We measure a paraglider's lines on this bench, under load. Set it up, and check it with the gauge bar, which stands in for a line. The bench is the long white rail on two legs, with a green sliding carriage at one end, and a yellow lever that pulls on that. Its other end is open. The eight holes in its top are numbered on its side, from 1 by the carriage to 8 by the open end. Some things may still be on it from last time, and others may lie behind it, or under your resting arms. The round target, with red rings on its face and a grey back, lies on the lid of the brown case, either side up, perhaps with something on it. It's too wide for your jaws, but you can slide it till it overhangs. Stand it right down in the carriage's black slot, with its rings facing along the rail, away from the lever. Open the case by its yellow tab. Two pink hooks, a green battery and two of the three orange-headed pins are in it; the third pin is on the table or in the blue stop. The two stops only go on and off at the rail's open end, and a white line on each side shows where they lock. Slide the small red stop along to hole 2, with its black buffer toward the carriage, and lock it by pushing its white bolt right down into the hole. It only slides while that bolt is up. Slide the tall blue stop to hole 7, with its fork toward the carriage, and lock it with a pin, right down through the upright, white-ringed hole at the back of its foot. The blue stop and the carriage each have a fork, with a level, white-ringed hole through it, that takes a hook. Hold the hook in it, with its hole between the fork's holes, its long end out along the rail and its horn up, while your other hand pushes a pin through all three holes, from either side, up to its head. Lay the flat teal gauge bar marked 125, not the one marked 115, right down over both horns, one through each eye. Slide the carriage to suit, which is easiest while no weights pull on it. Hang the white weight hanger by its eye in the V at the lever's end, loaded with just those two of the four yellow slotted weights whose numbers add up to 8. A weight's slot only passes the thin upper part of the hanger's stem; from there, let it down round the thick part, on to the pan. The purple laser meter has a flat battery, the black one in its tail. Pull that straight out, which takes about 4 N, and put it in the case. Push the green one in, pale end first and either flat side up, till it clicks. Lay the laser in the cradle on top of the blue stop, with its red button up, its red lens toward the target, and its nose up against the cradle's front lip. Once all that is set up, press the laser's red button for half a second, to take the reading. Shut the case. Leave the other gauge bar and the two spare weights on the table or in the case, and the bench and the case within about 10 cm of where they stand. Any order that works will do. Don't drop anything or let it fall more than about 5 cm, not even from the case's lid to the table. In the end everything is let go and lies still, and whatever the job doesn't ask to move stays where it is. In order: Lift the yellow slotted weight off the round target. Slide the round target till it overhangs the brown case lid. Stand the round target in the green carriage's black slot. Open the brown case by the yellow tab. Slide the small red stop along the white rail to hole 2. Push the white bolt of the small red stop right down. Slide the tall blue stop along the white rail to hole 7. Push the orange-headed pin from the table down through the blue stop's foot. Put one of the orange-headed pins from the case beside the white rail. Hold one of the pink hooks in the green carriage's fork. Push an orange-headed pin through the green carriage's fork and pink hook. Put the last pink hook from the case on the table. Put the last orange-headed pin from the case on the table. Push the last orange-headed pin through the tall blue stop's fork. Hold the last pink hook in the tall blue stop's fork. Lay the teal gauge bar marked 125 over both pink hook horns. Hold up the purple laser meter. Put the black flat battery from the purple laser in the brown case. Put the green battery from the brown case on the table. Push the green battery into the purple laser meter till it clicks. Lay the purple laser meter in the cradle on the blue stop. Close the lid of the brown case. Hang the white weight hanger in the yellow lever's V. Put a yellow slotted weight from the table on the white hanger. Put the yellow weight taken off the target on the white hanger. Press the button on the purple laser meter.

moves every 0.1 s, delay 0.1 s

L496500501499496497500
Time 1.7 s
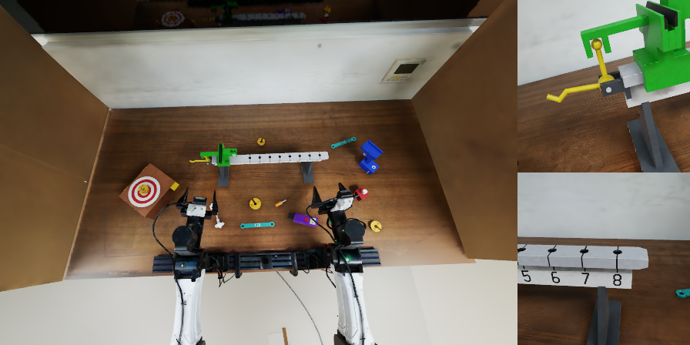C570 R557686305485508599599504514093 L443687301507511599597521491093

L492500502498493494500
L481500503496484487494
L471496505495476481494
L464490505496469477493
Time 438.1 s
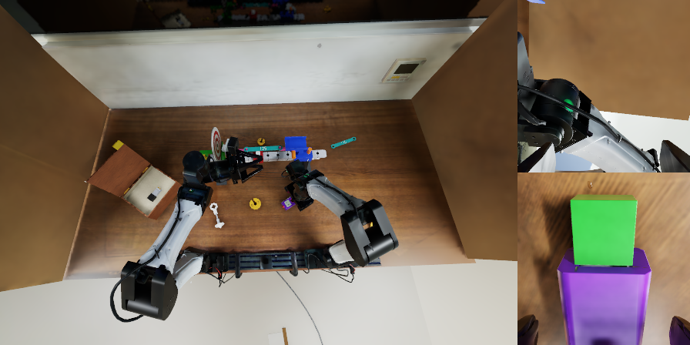C570 R534726302496600501551503414069 L498648311598499519497401512054

hold
R501493500 L503506498504500503500
R501485500 L506513496508501506500
R504464502502501501500 L511527491519502512500
R506447504505502501500 L515538487528503517500
R515432513513506504500 L518545484536504520500
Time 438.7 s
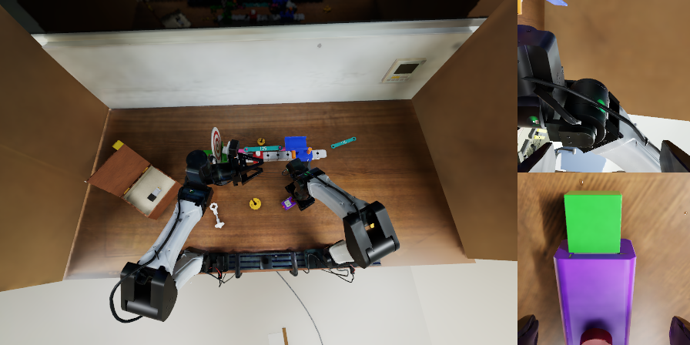C570 R535721301497600499550501414069 L499655309598506519505400508054

R524428519519511505500 L519546486542505521500
R533428519521514504500 L518547487543505522500
R535429519522514503500 L518549488543504523500
R536430518522514503500 L517550489542503524500
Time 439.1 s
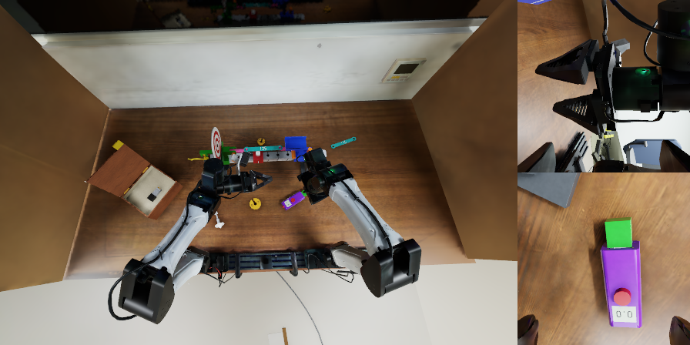C570 R544694308493597522537523410069 L506673302596523517527409470055

R537430517521515503500 L516550490541503524500
R537429516521515503500 L516549492541502524500
R536429515521514503500 L516551492540502524500
R528444510517511503500 L515555493537501525500
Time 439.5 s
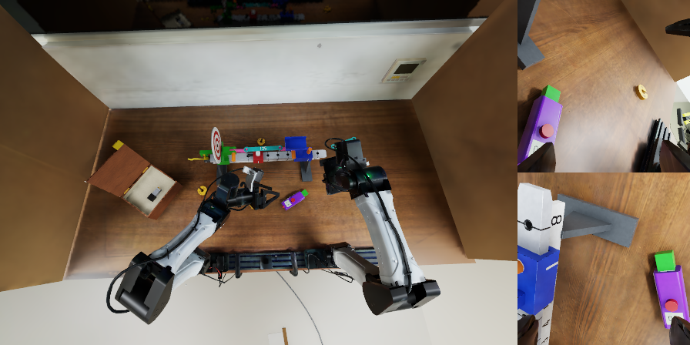C570 R555673314495590544520544412069 L511686297591534523540431440055

R520459506512507502500 L514560493535500527500
R509479500505503501500 L513561494535499527500
R502491498 L512560494535499527500
R499497497 L513556500528497524500
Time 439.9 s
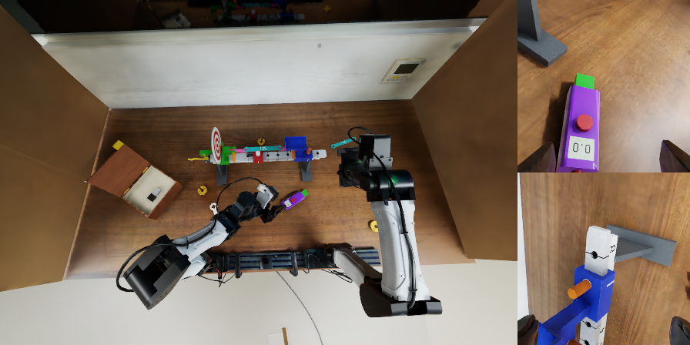C570 R562660317499583556512555418069 L517703292584542533548469418055

R499498497 L515550506522497520500
R499498497 L513535512514497513500
R499498497 L513522514509497508500
R499498498 L513504512506498502500
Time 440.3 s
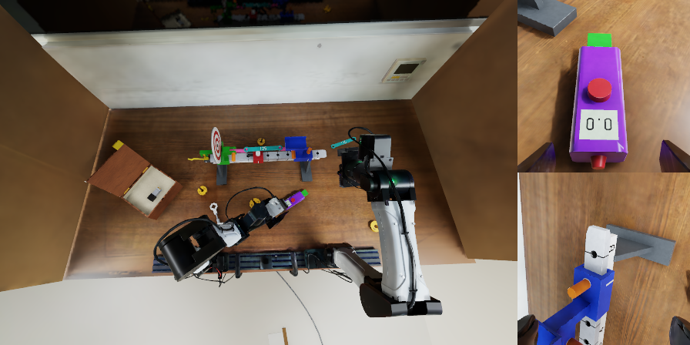C570 R562660317499583555512555417069 L520720292575551543552496415055

R499498499 L513497508504500500500
L510497504
L510497503
L510498502
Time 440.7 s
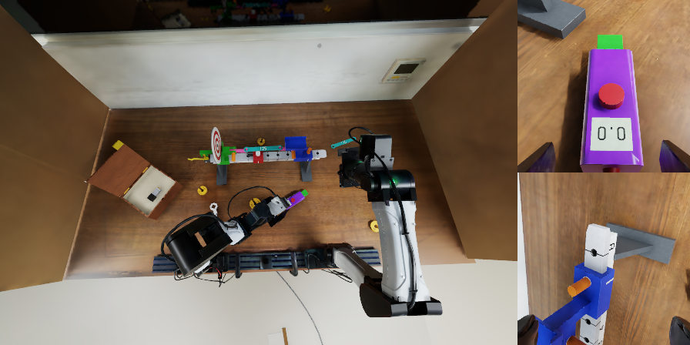C570 R562660316498583555511555417069 L521719294574550545552499415055

L509498502
L507500501
L504501500
L502501499
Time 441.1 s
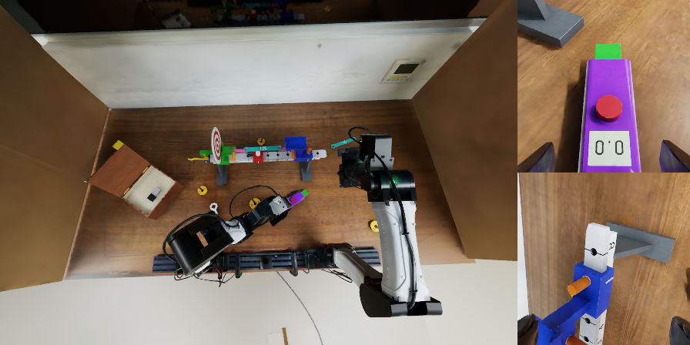C570 R562660316498583555512555417069 L523719294575549545552499415055

hold
hold
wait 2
L507505504
L513510508
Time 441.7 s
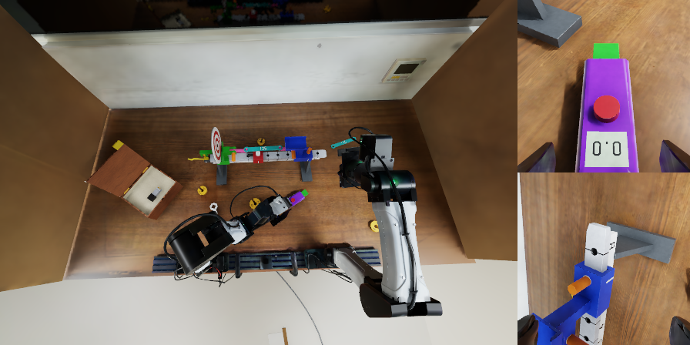C570 R562660316498583556512555418069 L524719294575549545552500414055

L515512509
L511508507
L509504506
L508503505
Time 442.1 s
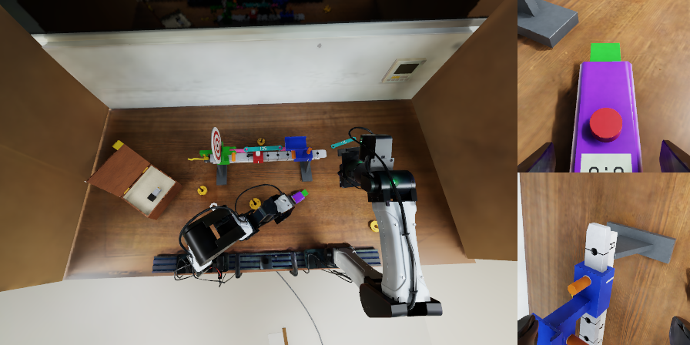C570 R562660316498583556512555418069 L528723297574550545552500414055

L508503505
L507504504
L506503504
L507503504
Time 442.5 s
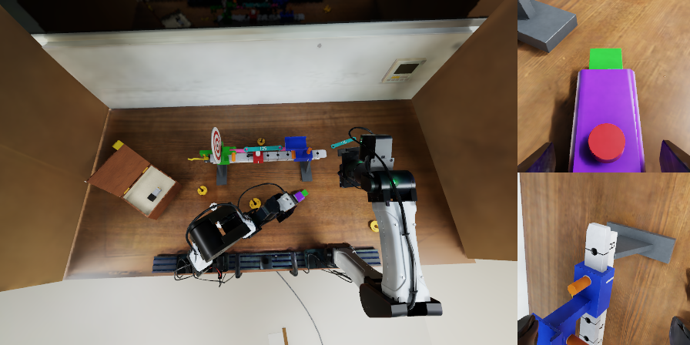C570 R562660316498583556512555418069 L531725298574550545552500414055

L507503504
L504502503
L502500501
hold
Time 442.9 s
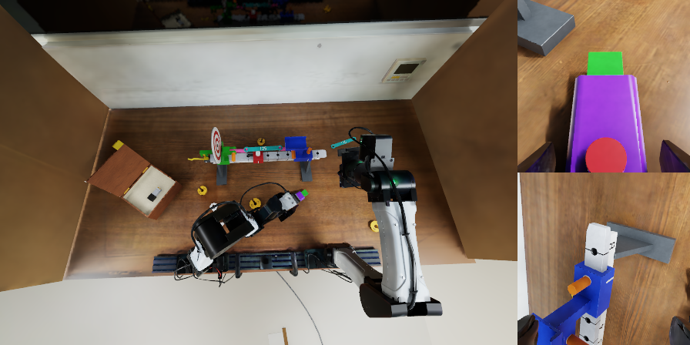C570 R562660316498583556512555418069 L533726299574550545552500414055

hold
L500499501500500499471
L500499501500500499471
L500499500500500499486
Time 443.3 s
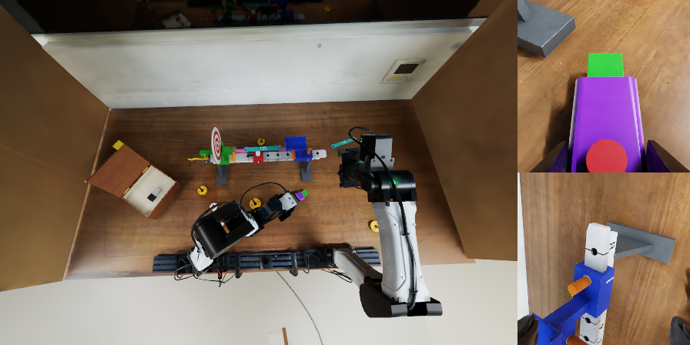C570 R562660316498583556512555418069 L533726299574549545552500414038

L500499500500500500488
L500500500500500500488
L500500500500501500488
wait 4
L500494500
L500488500
L499469502
L498450503500500501490
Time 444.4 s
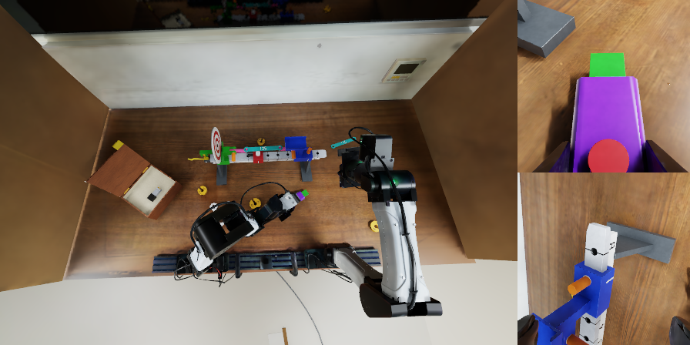C570 R562660316498583556512555418069 L532725299573553544551500414038

L498430509502501501490
L502411517505501498490
L503402522506501498490
L502402520505501499490
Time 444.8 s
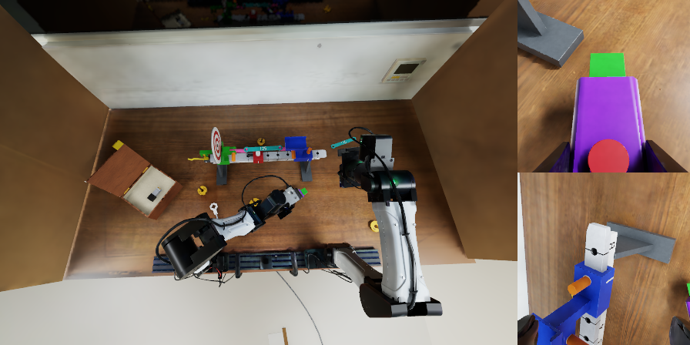C570 R562660316498583556512555418069 L530711300568561541551501414038

L500404518505502500490
L499405518505503500490
L499405520505504500490
L499405521505505499490
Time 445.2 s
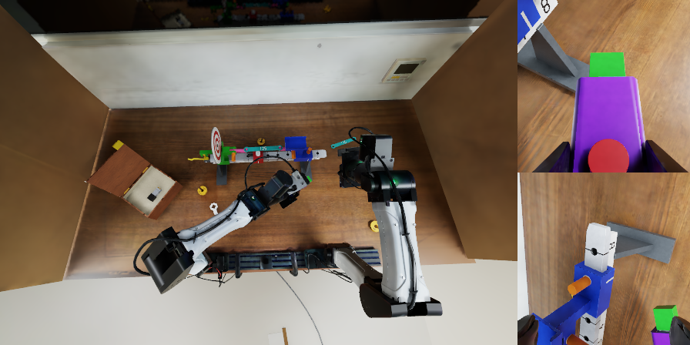C570 R562660316498583556512555418069 L529683306563568538549504413038

L500411525505508497490
L501422529504511496490
L504444538503518494490
L508457543502524491490
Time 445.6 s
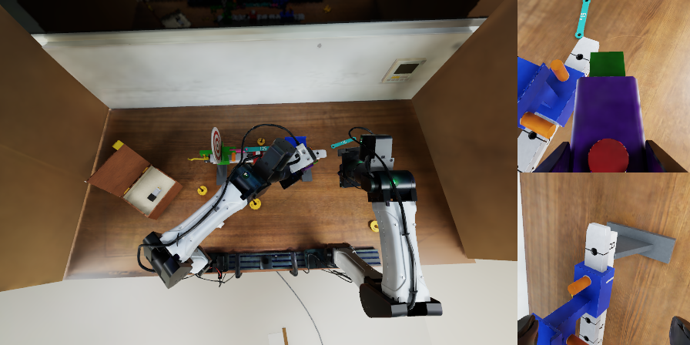C570 R562660316498583556512555418069 L529659315566566537544506411038

L512472547502531486490
L515482546502536481490
L515497533502534482490
L513506520502530483490
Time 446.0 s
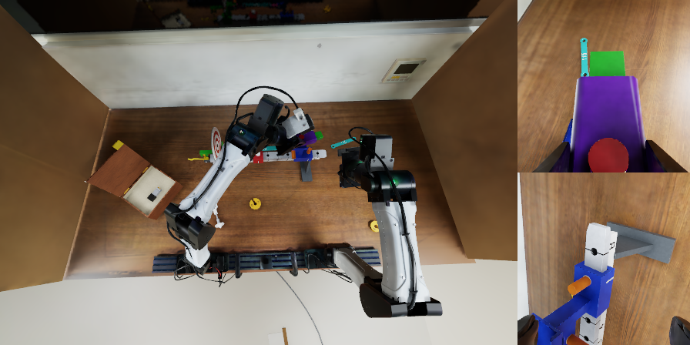C570 R562660316498583556512555418069 L531653336579557521524502403038

L510506501502522488490
L507500493502515490490
L504491491503509493490
L500494491500506495490
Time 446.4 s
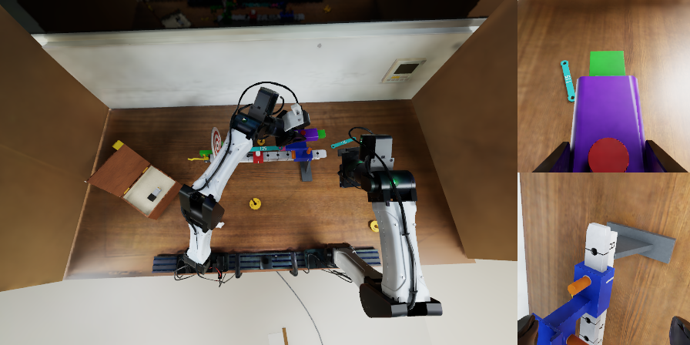C570 R562660316498583556512555418069 L535657341588548506505503400038

L498497492498504497490
L498497493498503498490
L497497494499502498490
L497497494499502498490
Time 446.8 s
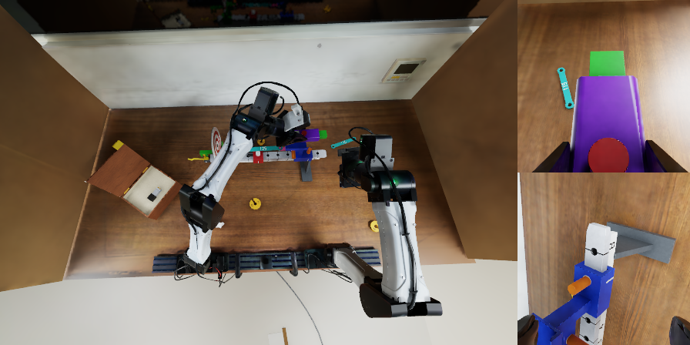C570 R562660316498583556512555418069 L535657341588547504504502400038

L497497495
L497492496
L498490497
L498491497
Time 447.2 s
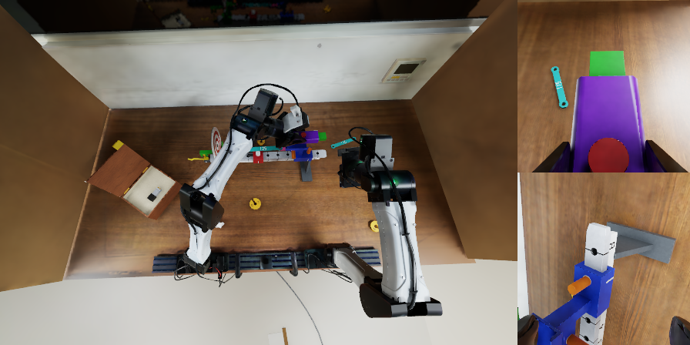C570 R562660316498583556512555418069 L534659340588547502502500400038

L498491498
L499493498
L499495499
hold
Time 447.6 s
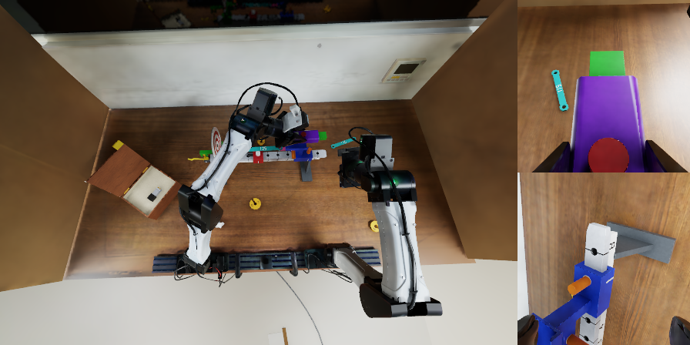C570 R562660316498583556512555418069 L534657339589546502502501400038

hold
L500502501
L500502501
L500502501
L500502501
L500502501
L500502501
hold
L500502501
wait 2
L501505500499500502490
L502509500499500503490
L503511500499500504490
L503512501500500504490
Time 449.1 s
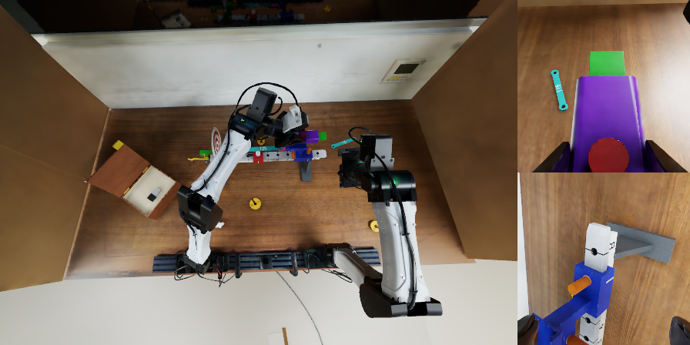C570 R562660316498583556512555418069 L534657339588547502502501400038

L504514502500500504490
L504515502500500503490
L504515502499500503490
L504515501498500503490
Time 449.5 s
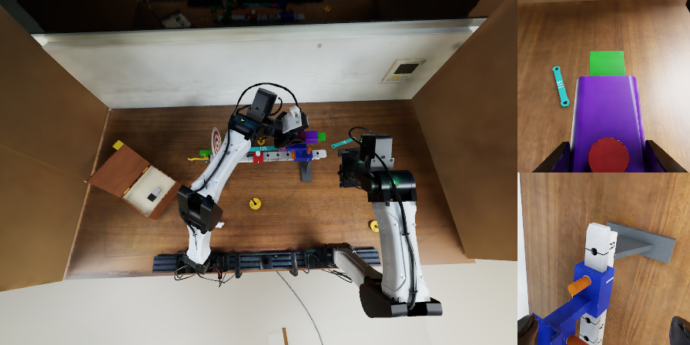C570 R562660316498583556512555418069 L533658339588548503502502400038

L505512501
L505512501
L505512501
L505512501
L503512502
L503510502
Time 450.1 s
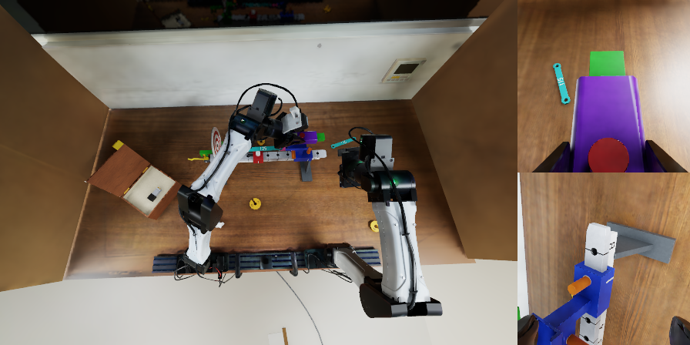C570 R562660316498583556512555418069 L533659339587549503502502400038

L503506501
L503501499
L502497499
L502495499
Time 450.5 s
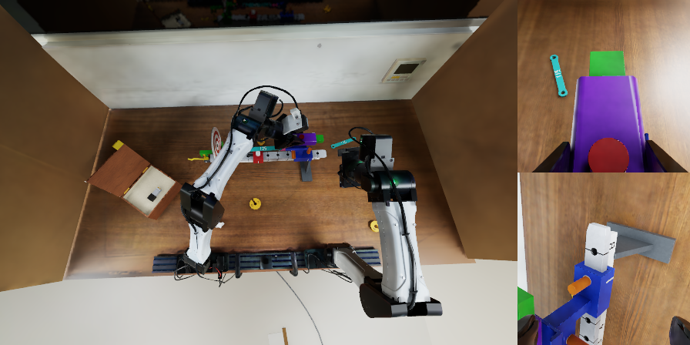C570 R562660316498583556512555418069 L534662340586551502502500400038

L501495500
L500495500
L500496500
L500497500
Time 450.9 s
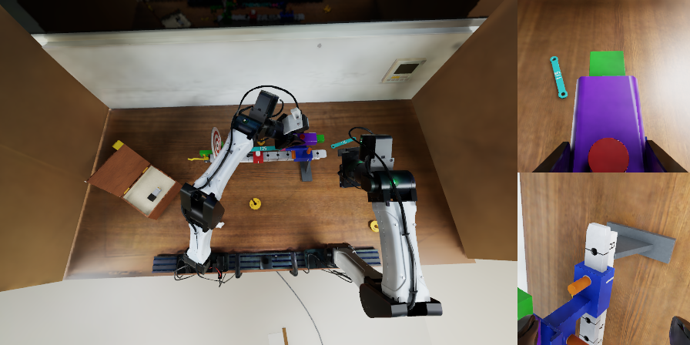C570 R562660316498583556512555418069 L534662340586550502502500400038

L500498499
hold
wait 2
L500502499500500499490
L501505498501500498490
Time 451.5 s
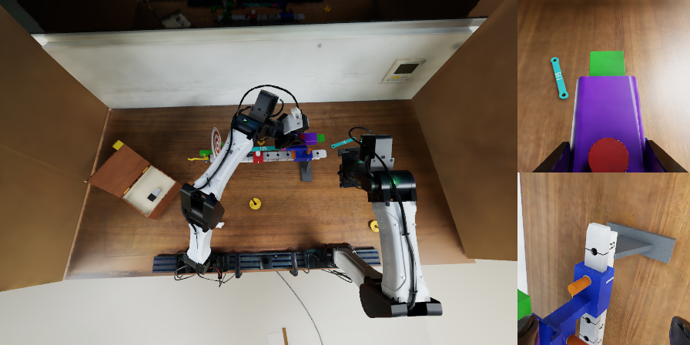C570 R562660316498583556512555418069 L534661340587550503502501400038

L500507496
L498509493
L497505492
L497506493
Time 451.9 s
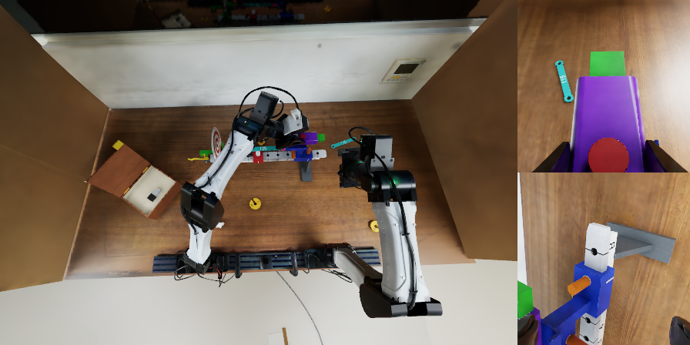C570 R562660316498583556512555418069 L535663341588548504502504400038

L497509493
L500500500500500500490
hold
L500497501
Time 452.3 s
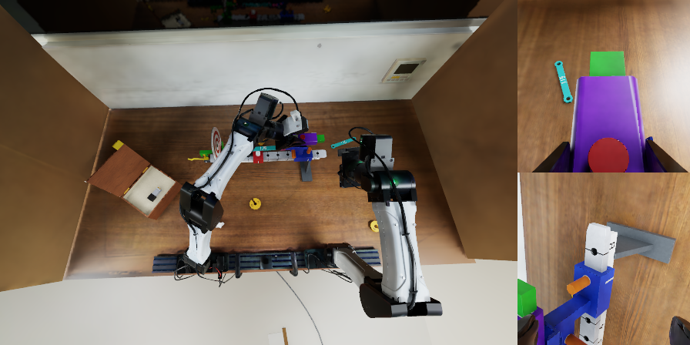C570 R562660316498583556512555418069 L535664341588548504502504400038

hold
hold
hold
hold
hold
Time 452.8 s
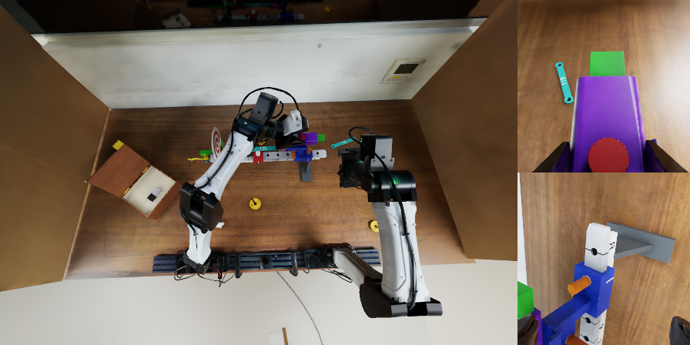C570 R562660316498583556512555418069 L535663341588548504502505400038

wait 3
L500502498
L499502496497499501490
L499504495497499501490
L498505495497499501490
L498506496
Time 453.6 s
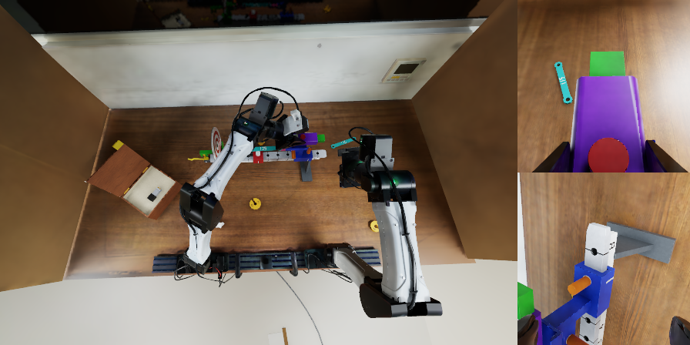C570 R562660316498583556512555418069 L535663340588548504502504400038

L498508496
L497508496
L498506496
L498504496
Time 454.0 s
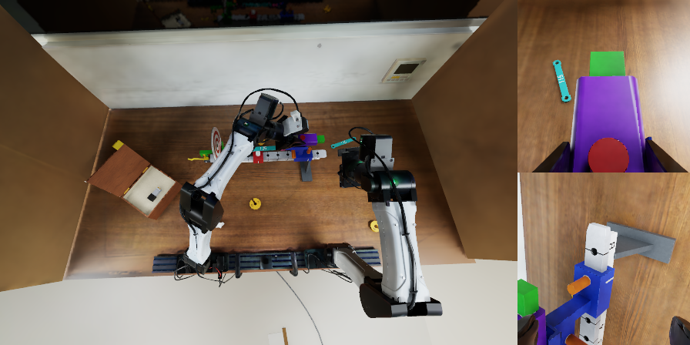C570 R562660316498583556512555418069 L535664340587548503502503400038

L498503496
L497503496
L497503496
L498499496
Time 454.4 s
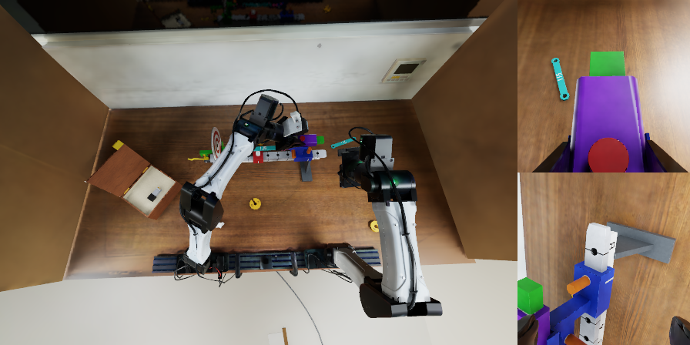C570 R562660316498583556512555418069 L535666340587549503502502400038

L498497497
L498497498
L498497500
L498497500
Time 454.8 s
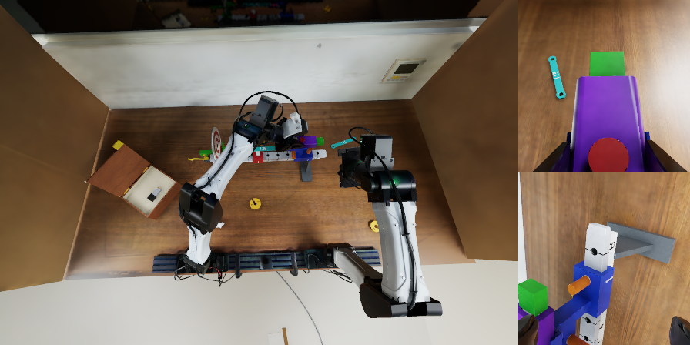C570 R562660316498583556512555418069 L535666339587549503502501400038

L499497500
L499497500
L499497500
L500497500
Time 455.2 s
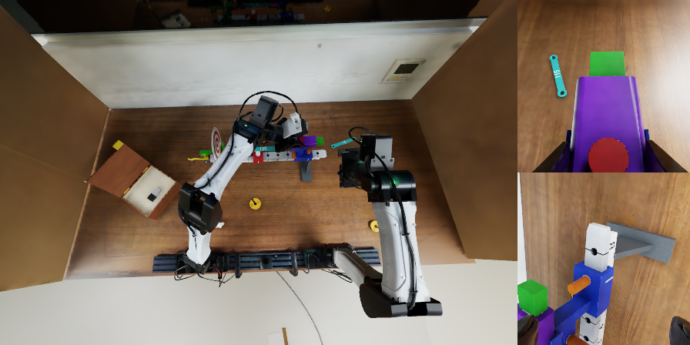C570 R562660316498583556512555418069 L534666339587549503503501400038

L500497500
L500497500
L500497500
L500497500
L500497500
L500497500
L500497500
L500497500
L500497499
L500497500
L498498500
L495499501
L494500500500501501490
L493501500
L492500502
L492500503
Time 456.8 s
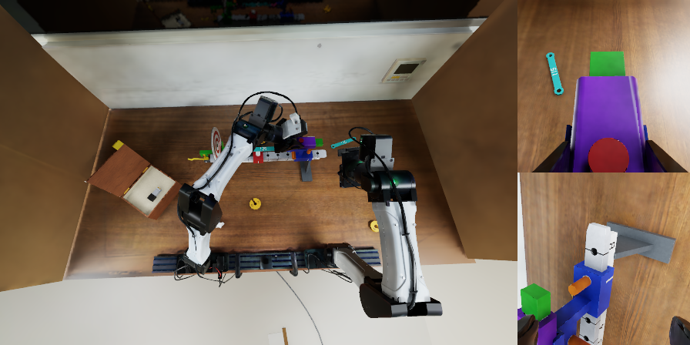C570 R562660316498583556512555418069 L533666338586550502502500400038

L493500503
L495500501
L496501501
L496501501
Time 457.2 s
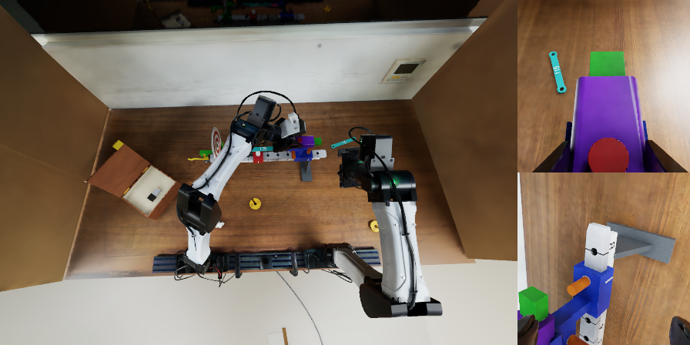C570 R562660316498583556512555418069 L532666339586550503503501400038

L496501501
L496501501
L497501501
L497501501
L498502501
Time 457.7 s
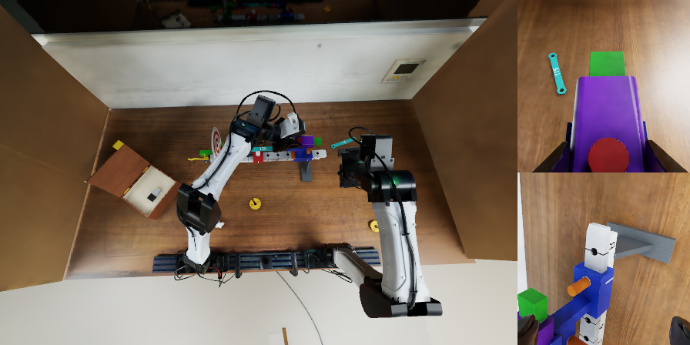C570 R562660316498583556512555418069 L532665339587550502502502400038

L498502501
L498502501
L498502501
L498502501
L499502501
L499502500
L499502501
L499502500
L499502500500499501532
L499502501500499501532
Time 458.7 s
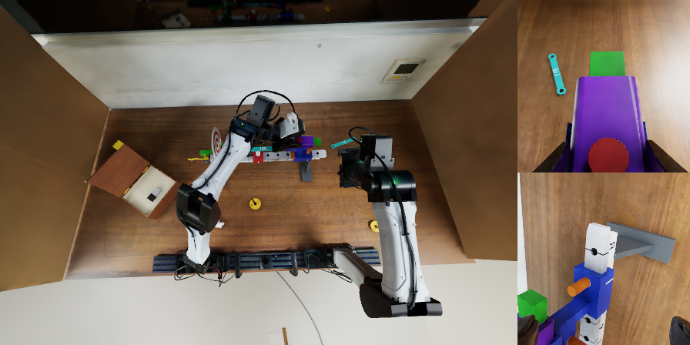C570 R562660316498583556512555418069 L532665339587549502502502400050

L500502501500499501519
L504506499
L505507499
L505507499
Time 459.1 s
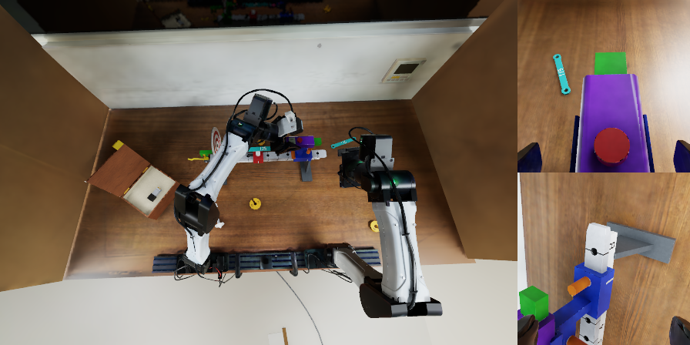C570 R562660316498583556512555418069 L530664339587549504503503400069

L504507500
L503507500
L503506499
L503506499
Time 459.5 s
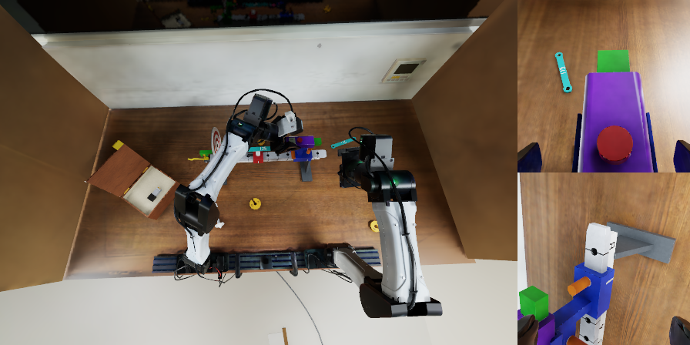C570 R562660316498583556512555418069 L530664340587549504503503400069

L503506499
L502506500
L501505501
L500504501
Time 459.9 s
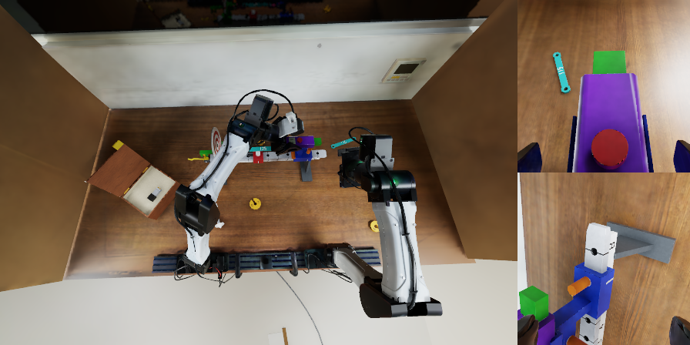C570 R562660316498583556512555418069 L531664339587550504503503400069

L500504501
L500504501
L500504502
L501503501
L500502501
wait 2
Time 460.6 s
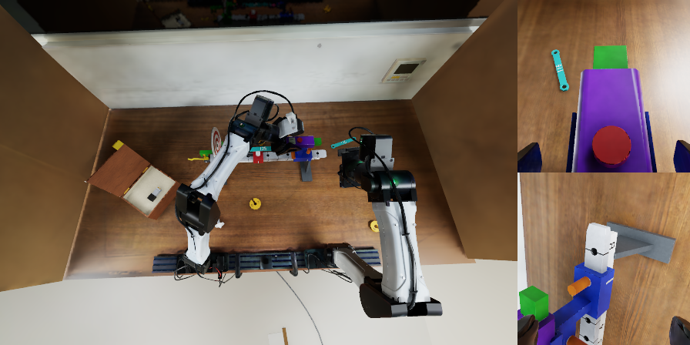C570 R562660316498583556512555418069 L531666339586550503503502400069

hold
L493495500
L487491499
L468482499499494501500
L449469500500488500500
L431457501501478501494
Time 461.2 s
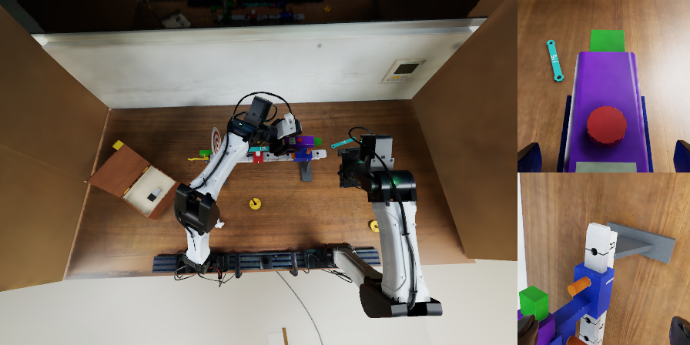C570 R562660316498583556512555418069 L525668339584553504507495400069

L424444500502470501494
L423442499500465502489
L423449500498463503492
L421459502495461504500
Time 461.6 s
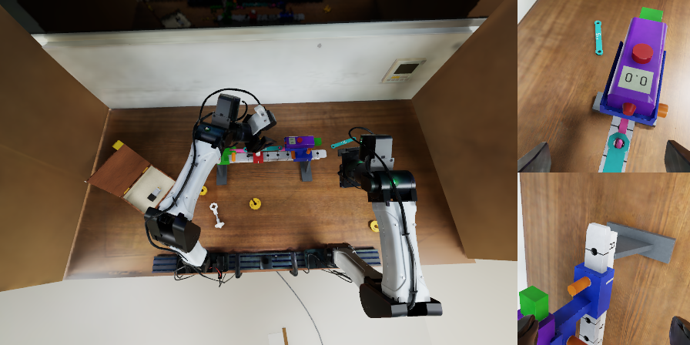C570 R562660316498583556512555418069 L501653340578556529538496408056

L420465503494460504500
L418467502495458504500
L417464502497458504500
L415463501499457504500
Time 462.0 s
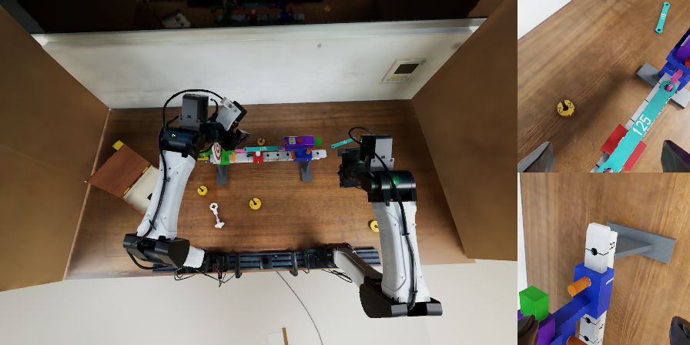C570 R562660316498583556512555418069 L477649340557566549572488432056

L413462500501457504500
L413469497501457504500
L413474495501457504500
L413480493500457503500
